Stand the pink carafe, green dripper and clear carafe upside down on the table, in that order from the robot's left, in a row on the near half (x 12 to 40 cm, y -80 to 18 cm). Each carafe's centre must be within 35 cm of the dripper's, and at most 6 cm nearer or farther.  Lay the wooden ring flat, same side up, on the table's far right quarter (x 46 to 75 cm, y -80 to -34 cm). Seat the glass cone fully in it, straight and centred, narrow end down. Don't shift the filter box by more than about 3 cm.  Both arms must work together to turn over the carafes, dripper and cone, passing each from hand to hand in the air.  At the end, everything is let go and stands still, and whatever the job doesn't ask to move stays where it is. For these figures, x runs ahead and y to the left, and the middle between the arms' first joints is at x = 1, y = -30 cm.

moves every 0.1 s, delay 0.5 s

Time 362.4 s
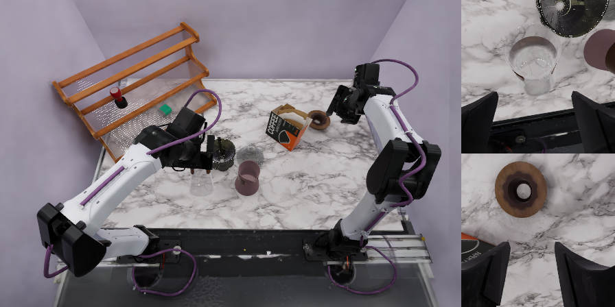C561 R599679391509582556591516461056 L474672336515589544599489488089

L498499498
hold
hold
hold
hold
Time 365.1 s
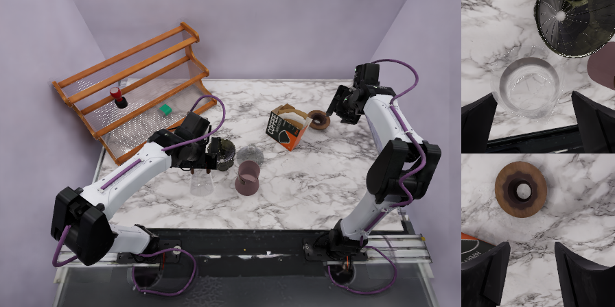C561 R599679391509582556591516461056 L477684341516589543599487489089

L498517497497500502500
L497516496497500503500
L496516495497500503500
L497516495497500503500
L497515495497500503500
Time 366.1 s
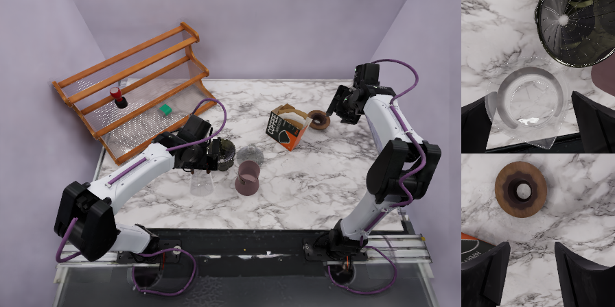C561 R599679391509582556591516461056 L477689342515589542599488489089

hold
hold
R500499500500500500534 L500499499500501500460
R500499500500500500534 L500499499500501500460
R500500500500500500525 L500499499500501500460
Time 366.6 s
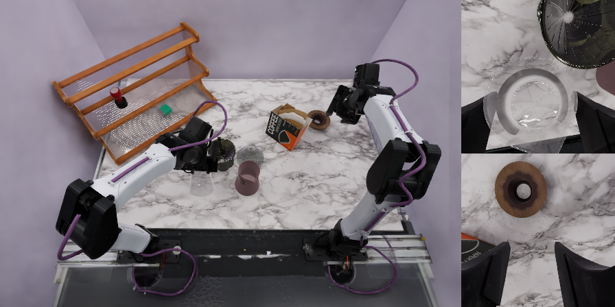C561 R599679391509582556591516461056 L476691342514590541599489489089

L500499499500500500460
L500499499500500499460
L500499499500500499460
hold
hold
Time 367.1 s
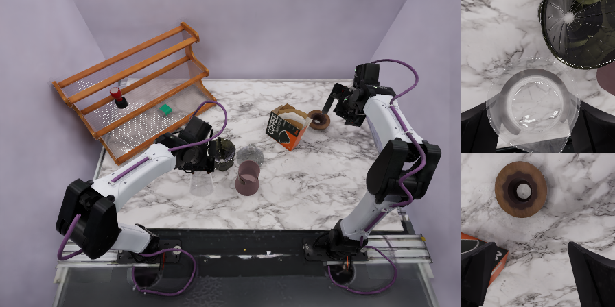C561 R599679391509582556591516461088 L476691342514590542599490489069

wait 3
L501494499
L501489499
L498475500500499498490
L495462500501498497490
L488452504504495491490
L482447508507492485490
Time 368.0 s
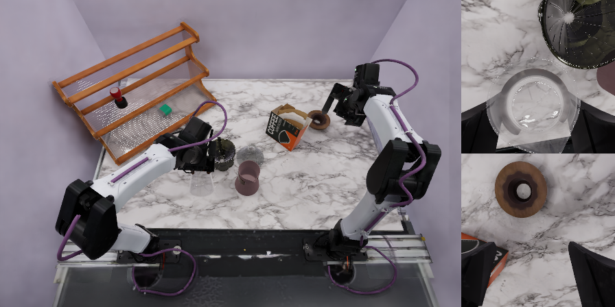C561 R599679391509582556591516461089 L476691342514590542599490489069

L479448509509490480490
L481449508509490477490
L495450508509491475490
L505450507508491474490
R499494496501501501500 L519451508508490472490
R498488493501502503500 L528448511509489471490
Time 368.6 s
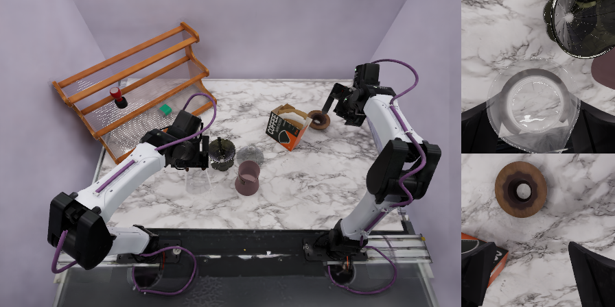C561 R599679391509582556591516461089 L471681342517588544598483495069

R495475486503503506500 L533448514510488471490
R492462479504504508500 L535449516511488472490
R491453476506505509500 L534453515511489474490
R489446474507506510500 L534458515511490476490
R487446473507506512500 L532462515510489477490
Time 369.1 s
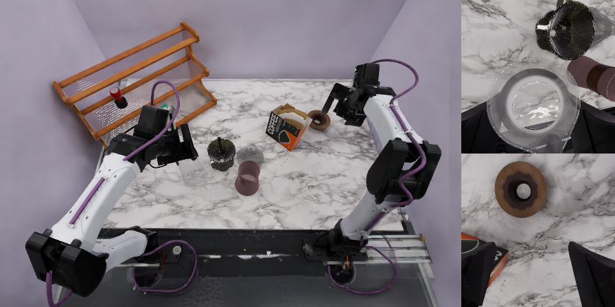C561 R599679391509582556591516461089 L467668342531578554592460505069

R486448472506506513500 L531466515510489477490
R488457480506505510500 L523471515508490482490
R487454480507505510500 L523470516509489481490
R484452478507505511500 L525467516510488480490
R482447474507505513500 L529467515511488478490
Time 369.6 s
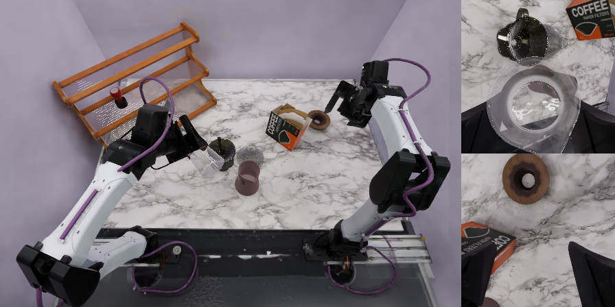C561 R597670385507582557587523457089 L477658344541565564578439511069

R485453479507504510500 L524468514510490481490
R483453477507504511500 L523466516511489480490
R481456475506504512500 L523464517511488479490
R477454471505505513500 L528465516512487477490
R481459477505504511500 L523466514510489480490
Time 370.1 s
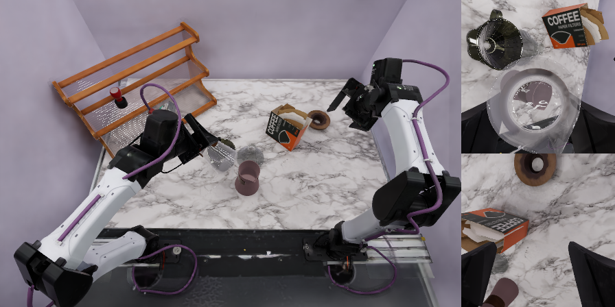C561 R594659376502581558581533452089 L485655344545556570567428515069

R479458474506504511500 L523466516510488479490
R475460472505503512500 L523465518510487478490
R470459468504503514500 L528469518511486476490
R475463474505502512500 L524474515509489480490
R474464473505503512500 L524473515509489479490
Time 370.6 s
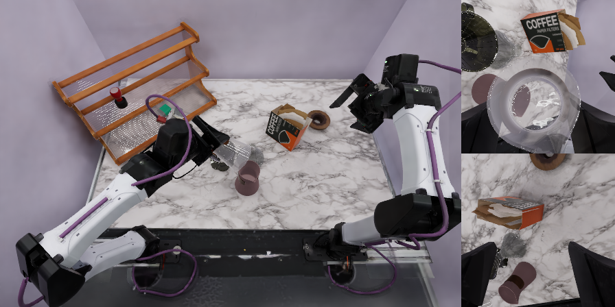C561 R589647369497579561574543449089 L495653345547546576556418515069

R472466471504503513500 L523469516510487477490
R467464468503503514500 L527467516511486474490
R473468474504503512500 L523470513509489478490
R472469472504504513500 L522470514509489477490
R470473470503504513500 L521468514509488475490
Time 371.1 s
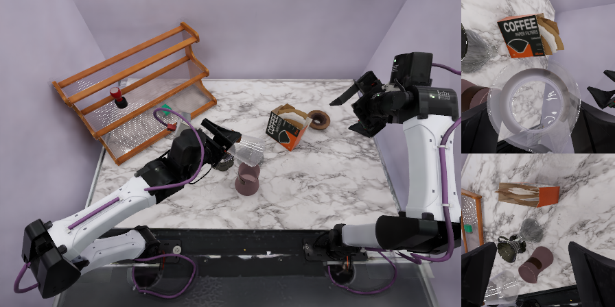C561 R583637360491576564566552446089 L503651345546535582543411514069

R465472467502504515500 L526469513510487473490
R475476475502504511500 L522473509508490477490
R475480477502506512500 L521473509508489476490
R472485479502507513500 L520471510509487474490
R465489478501507514500 L523471511510486472490
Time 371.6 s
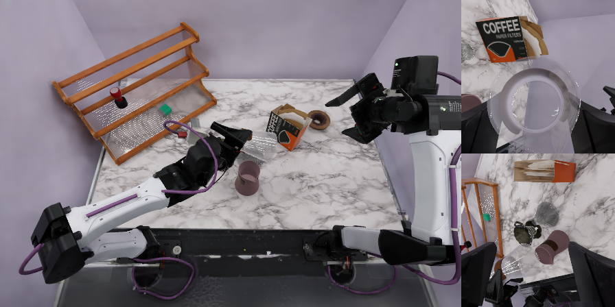C561 R573629351484574565558561445089 L512649347542524588529405512069

R477492484501507511500 L518474508508490476490
R483498495501509510500 L515470508508491476490
R486503505501509510500 L511464508508491475490
R483507506501507509500 L512465508508490475490
R483503506502506509500 L514470506507492477490
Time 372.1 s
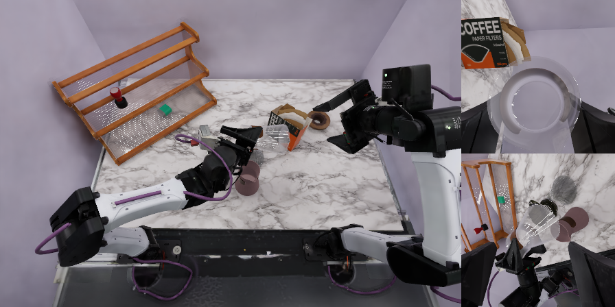C561 R560624341474572565549568445089 L521649349536512592514401507069

R486497507504505509500 L514467504506494478490
R490494507505505508500 L510462505506494479490
R492495507505504507500 L508460505506495479490
R493496507505503506500 L508464505506496481490
R493497507504503505500 L509469504505496482490
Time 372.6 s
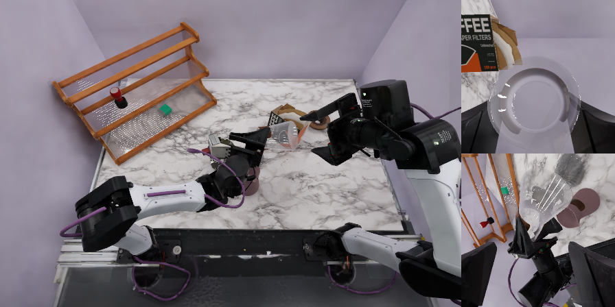C561 R552628337471572563540569440089 L527652350530504595503400503069

R493497507504503505500 L510472504505497483490
R493496506504502505500 L510472503504497484490
R496496505504502504500 L508471502504498485490
R498493504504501503500 L506471502504498486490
R498491503505501503500 L505472502503499486490
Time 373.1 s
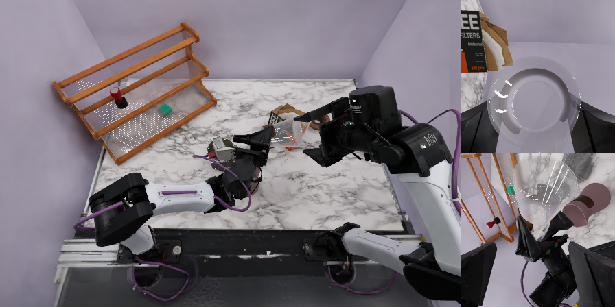C561 R549631338469570564534571438089 L530650351525498597495400500069

R498491502505501503500 L505474503503499487490
R498491502504501503500 L505475502503499488490
R499492502504501502500 L506475502503500488490
R499493502503501502500 L505477502503500489490
R499495502 L503485501502500492490
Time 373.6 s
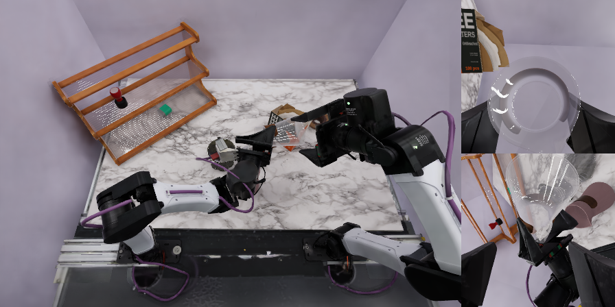C561 R547632339468570564531571437089 L531649351523496597491400498069

R499497501 L501494500501500496490
hold
L501503500
L500503500
L500503500
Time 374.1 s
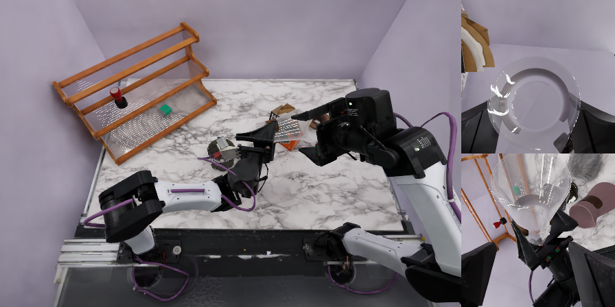C561 R547631339468567566529574439089 L532644352521492597483402495069

L500503500
L500503500
L500503500
L500503500
L500503500
L500503500
R499504503 L500503500
R497507506500499500500 L500503500
R493515515500498500500 L500503500
R489519521 L500502500
R489517521500497501500 L500502500
R489515522500497501500
R490511519501497502500
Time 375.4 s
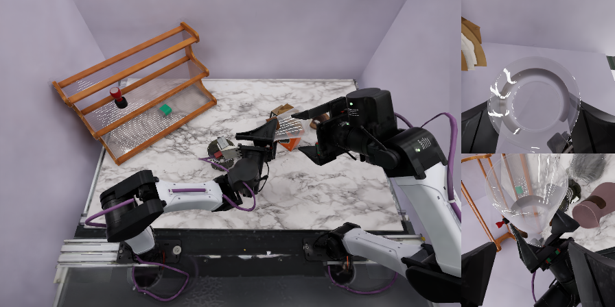C561 R547630340467567567528575440089 L532642352521490597479402495069

R490509517501496502500
R491509514501496501500
R492508513501497501500
R494508510501497501500
R494507509
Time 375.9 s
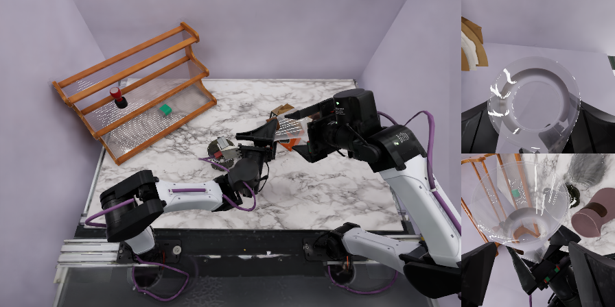C561 R544637345467568566529574439089 L532643352521491597480402495069

R494507509
R494507510
R495508509
R496506507
R498505504
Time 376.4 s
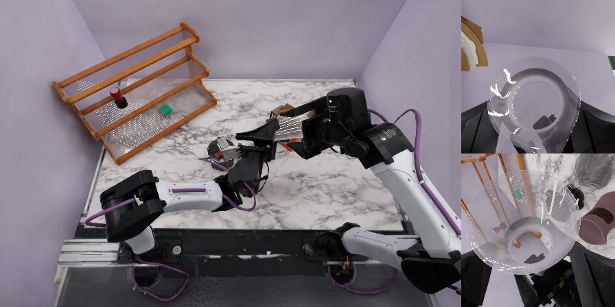C561 R542640349466567566529574440089 L532643352521491597480402495069

R498503503
R499503503
R499503502
R499503502
R499503502
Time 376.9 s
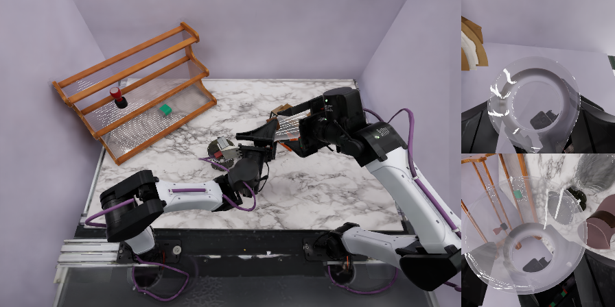C561 R541641351465566566528575440089 L532643352521491597480402495069

R499503501
R499502501
hold
hold
hold
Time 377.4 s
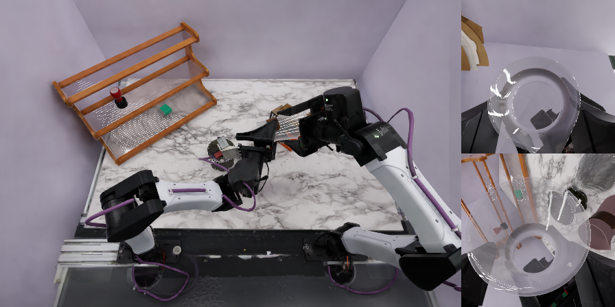C561 R540641351464566566529575441089 L532643352521491597480402495069

hold
R500499500499500500460
R500500500499500500460
R500499500500500500460
R501499500500500500460
R501499500500500500460
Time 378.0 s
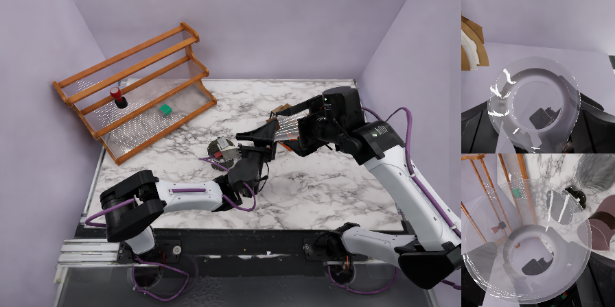C561 R540642352464566565530575441089 L532643352521491597480402495069

R501499500500500500460
hold
hold
hold
hold
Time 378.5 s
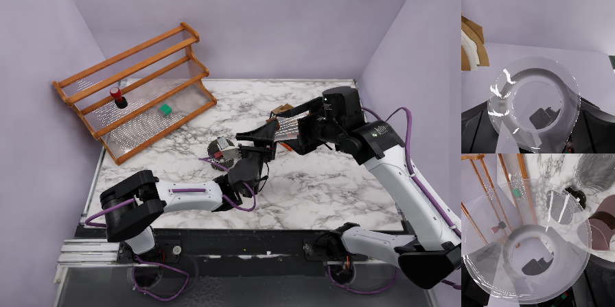C561 R540642352463566565530575441079 L532643352521491597480402495069

L500500500500500500521
L500500499500500500521
L500499500500500500520
R499497499
R498494500 L500503500
R498494500 L500503500
R499494500 L500502500
R499494501 L500503500
R499494501 L500502500
